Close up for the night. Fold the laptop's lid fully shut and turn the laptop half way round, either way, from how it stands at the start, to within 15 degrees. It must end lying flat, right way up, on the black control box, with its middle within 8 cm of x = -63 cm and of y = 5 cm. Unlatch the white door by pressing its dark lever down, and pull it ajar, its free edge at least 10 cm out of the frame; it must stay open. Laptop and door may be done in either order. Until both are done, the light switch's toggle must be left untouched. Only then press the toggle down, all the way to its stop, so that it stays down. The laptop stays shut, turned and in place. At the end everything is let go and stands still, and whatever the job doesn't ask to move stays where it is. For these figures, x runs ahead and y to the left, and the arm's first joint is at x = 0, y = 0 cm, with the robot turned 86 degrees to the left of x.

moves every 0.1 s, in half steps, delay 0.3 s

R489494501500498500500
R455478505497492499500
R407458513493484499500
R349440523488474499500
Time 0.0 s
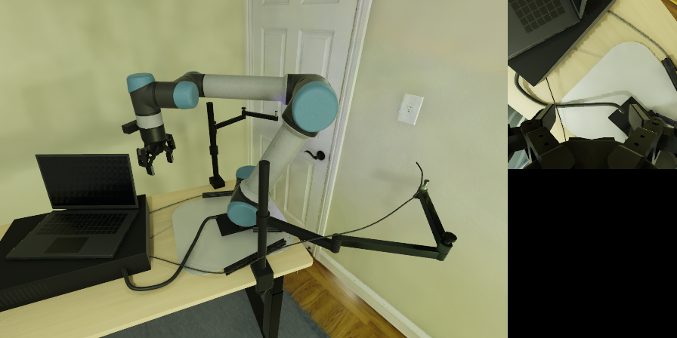C532 R421616436502600500542499591085

R291428538485466501500
R244430554480458501500
R290448548483466502500
R269462559481462503500
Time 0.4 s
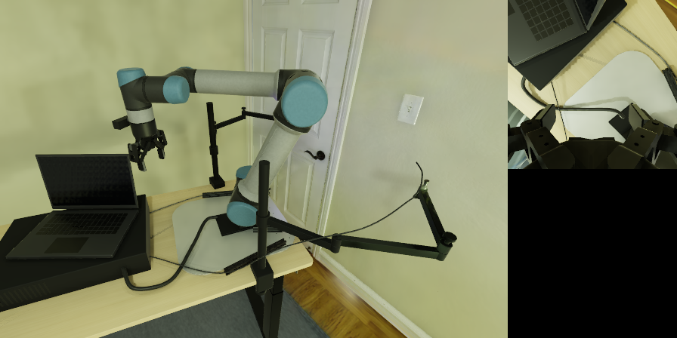C532 R411611437502600498537501593085

R257478572482462505500
R307488559487470505500
R297502569485468506500
R303514572485468506500
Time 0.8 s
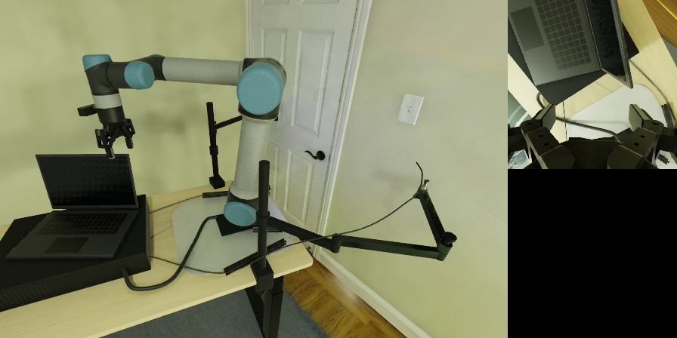C532 R383603443501600491522509597085

R316524572485470506500
R349524561489476506500
R397522545493484504500
R440516527496490502500
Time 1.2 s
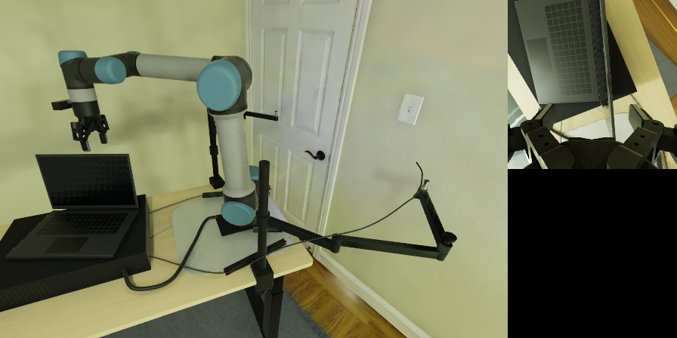C532 R358602451500599485508515599085

R470510516
R487506509
R494506506
R497504504
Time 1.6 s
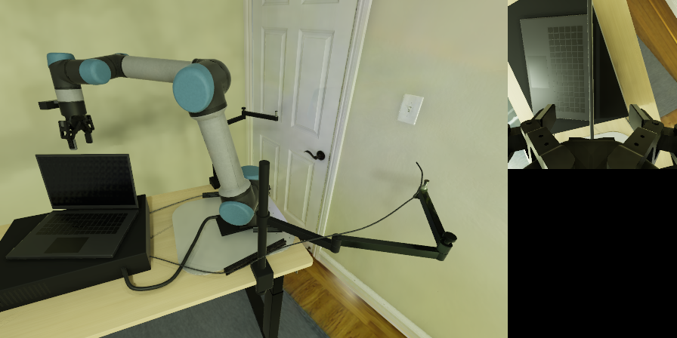C532 R344605456500598482499518598085

R501504502
hold
hold
hold
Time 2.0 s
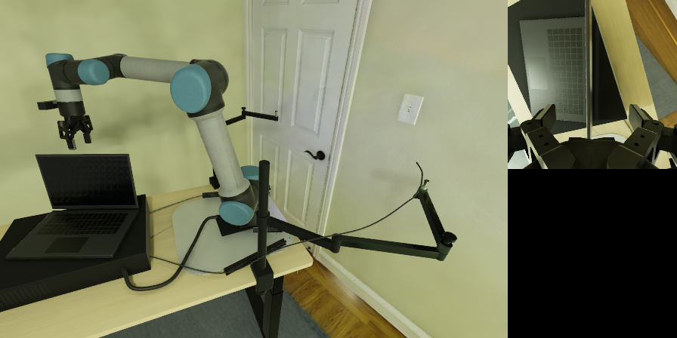C532 R342605457500598481498519598085

hold
R500530491
R499586476502500499500
R499614469
R500600470
R501574477
R501544486
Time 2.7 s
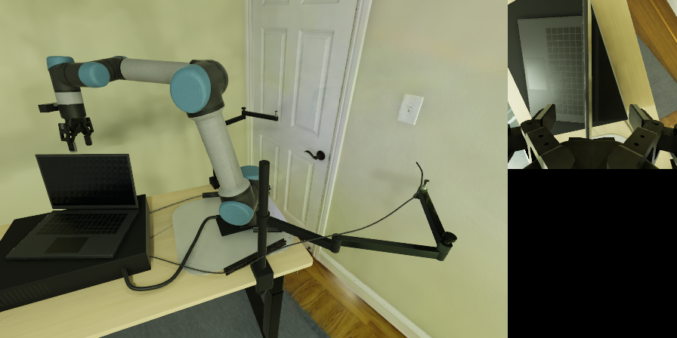C532 R342609457500598481498519598085

R500522491
R499512494
R500506496
R500504496
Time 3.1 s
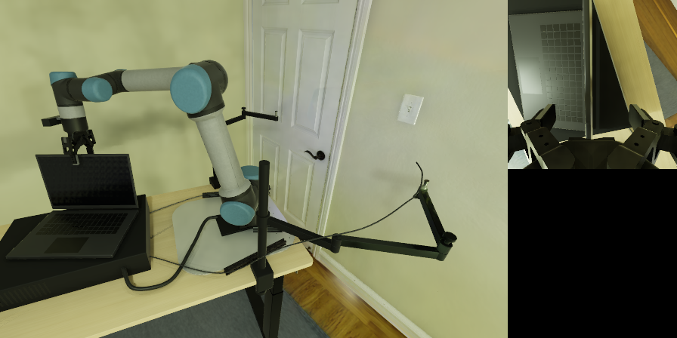C532 R342619454500598482499518598085

hold
hold
hold
hold
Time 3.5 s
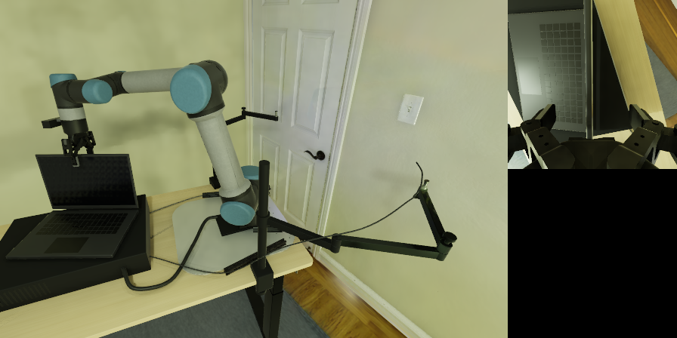C532 R342620454500598482498518598085

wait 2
R500498500501500502460
R500498500501500502460
R500498500501500502460
hold
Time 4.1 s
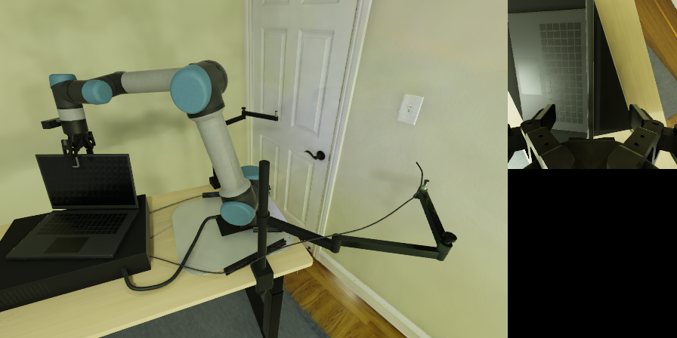C532 R342620453500598482498518598085

R500498500500500500460
R500498500500500500460
R500498500500500500460
R500498500500500500460
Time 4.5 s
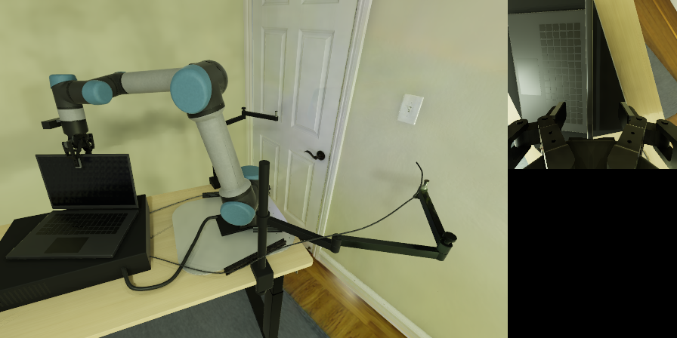C532 R342620453500598482498518598054

R500498500500500500460
R500498500500500500470
R500498500500500500485
R500498500500500500494
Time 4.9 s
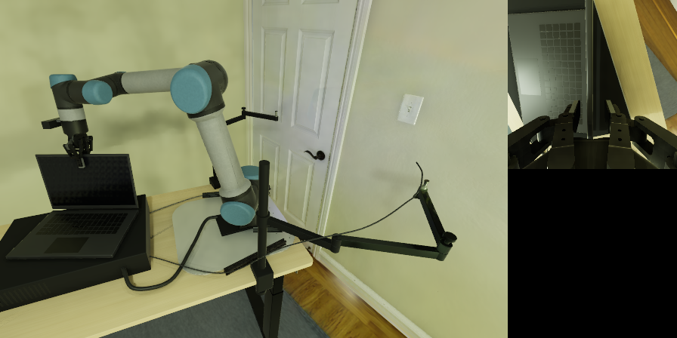C532 R342620453500598482498518598022

R500498500500500500494
R500498500500500500494
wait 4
R499490494506500499494
R497482486511500499494
R497482486511500499494
R500476482512504501494
R500474479513506500494
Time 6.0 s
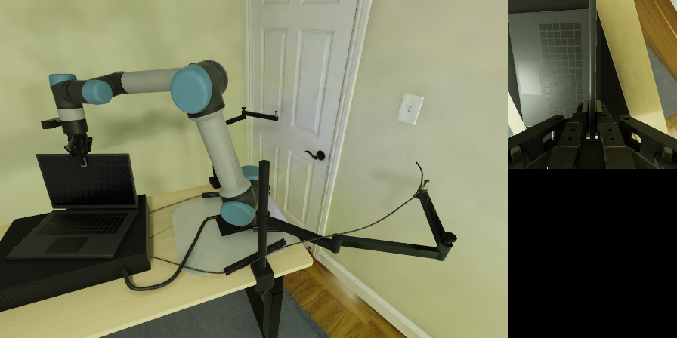C532 R343620453500599483498517599006

R501470477513510500494
R502472478512510501494
R504470478512514501494
R506468477512518501493
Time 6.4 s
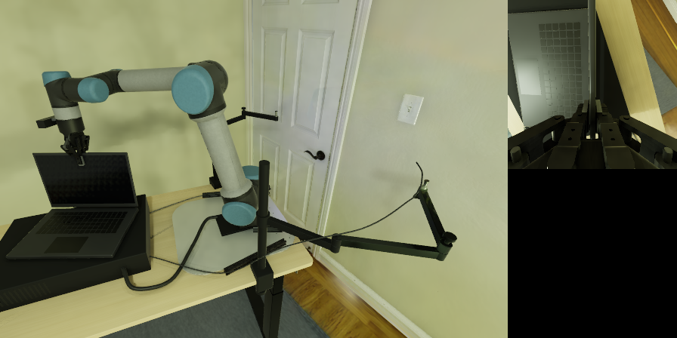C532 R342617451501599488499512599006

R507466474513522500493
R507470478512520501493
R510468477511528499493
R515468476511538499492
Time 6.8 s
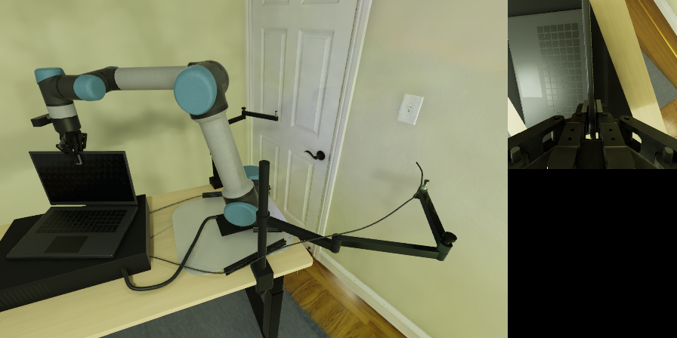C532 R343614448500600493505507600007

R516472478509538500492
R520478483507546501491
R526484489504554500491
R529488491503560501490
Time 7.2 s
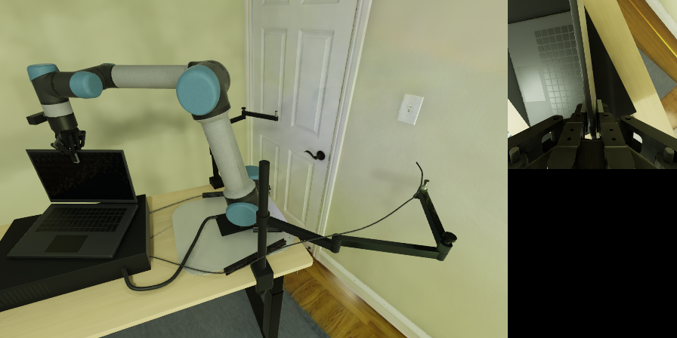C532 R344610445501600497516503599009

R535494493503566501490
R540496490501568502490
R543498491501568502490
R544498488501570502490
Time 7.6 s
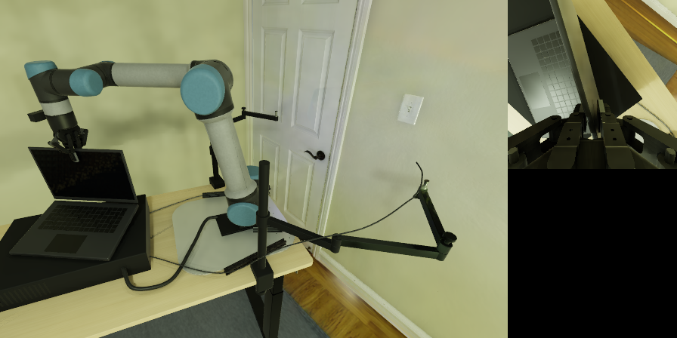C532 R347608443501600500536500593012

R544500486501570502490
R533500489500554500490
R534500487500552500490
R533500485500552500490
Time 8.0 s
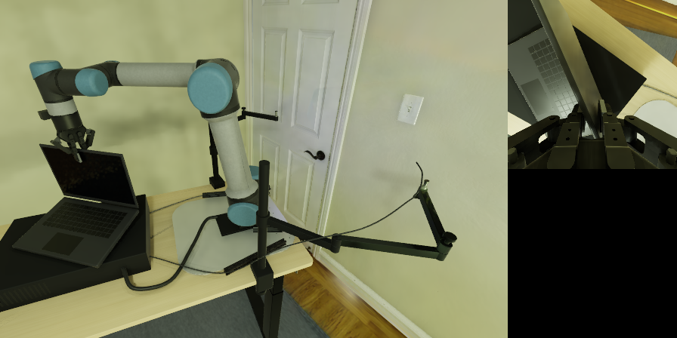C532 R352608442501600500561500580014

R527500488501542502490
R530500484501546502490
R533500480501550502490
R526500482501542502490
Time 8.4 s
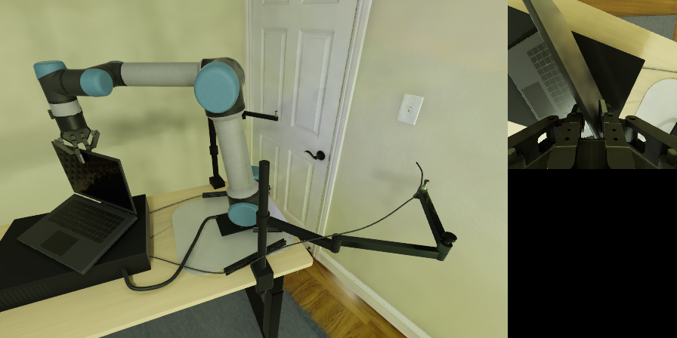C532 R356608440501600500577499564016

R527500479501546502490
R528500476501548502490
R525500478501544502490
R525500475501546502490
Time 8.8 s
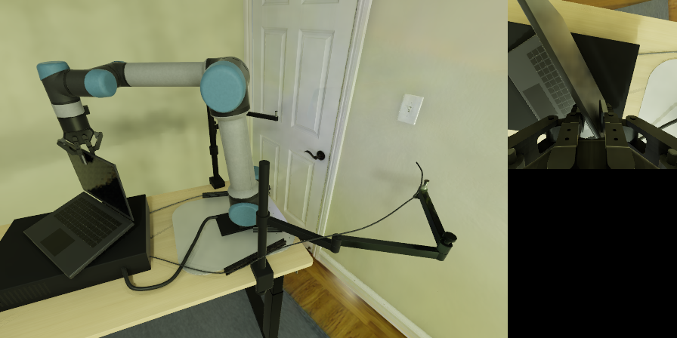C532 R360608438501600500588499548016

R526500473500550500490
R524500476500544500490
R524500472500548500490
R526502468500548500490
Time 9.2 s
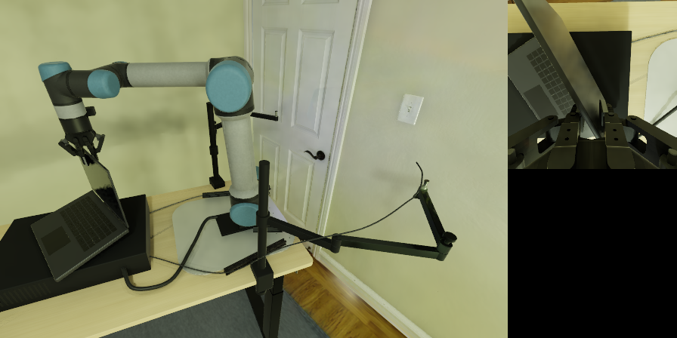C532 R363608435501600500595499531017

R523502470501544502490
R523502467501546502490
R522502464501548502490
R519502467501546502490
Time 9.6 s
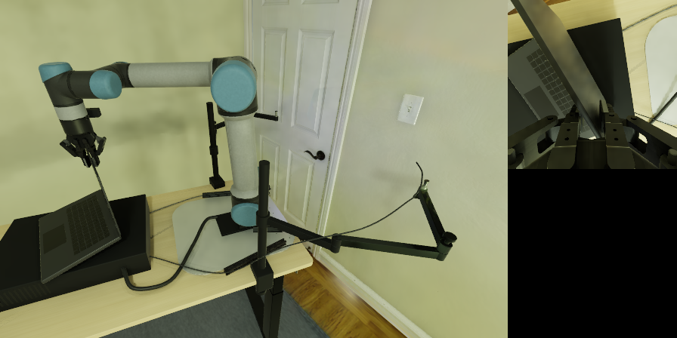C532 R366608431501600500599499512018

R517502464500548500490
R514502463500548500490
R513500464500544500490
R512500462500546500490
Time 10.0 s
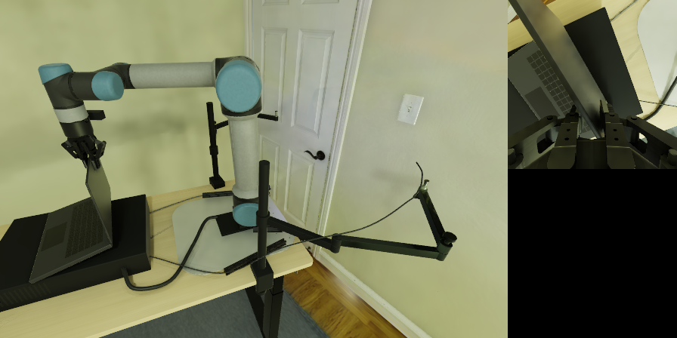C532 R369608427501600500600499493018

R510500459500548500490
R509500461501546502490
R505500459501548502490
R504502457501548502490
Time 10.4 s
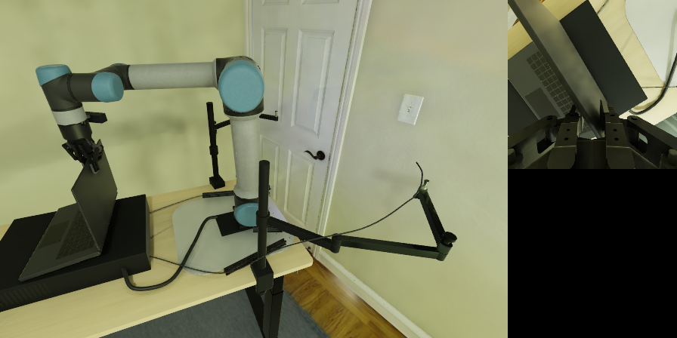C532 R370608422501600500597499474018

R502502461501546502490
R498502458500546500490
R495502457500548500490
R493502461500546500490
